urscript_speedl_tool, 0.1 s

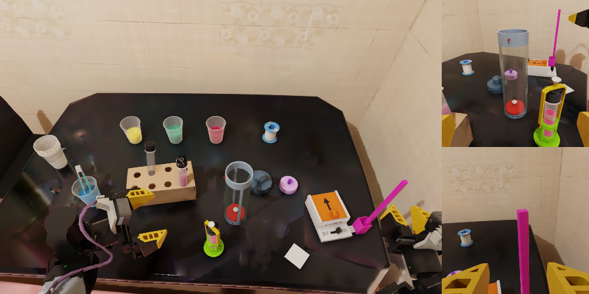R 396 553 282, 6 -4 100, 100 4 -6, 41. L -151 596 295, 91 2 41, 41 0 -91, 93. Camera 788, 0 77 64, 100 0 0

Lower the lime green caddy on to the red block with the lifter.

speedl(in_tool([-0.024, 0.025, 0.020, 0.17, 0.02, 0.14]), a=5) # right
rq_move(144) # right
speedl(in_tool([0.000, 0.000, 0.000, 0.00, 0.00, 0.00]), a=5) # left
rq_move(0) # left
